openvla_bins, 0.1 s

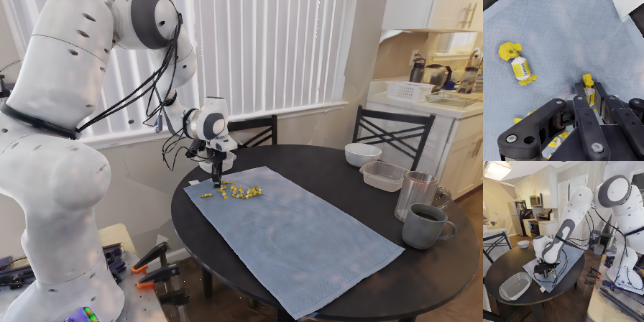R -94 95 1050, -1 92 40, 6 -40 91, 15. Camera 528, 0 -91 -40

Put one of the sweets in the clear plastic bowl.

128 120 124 128 128 128 1
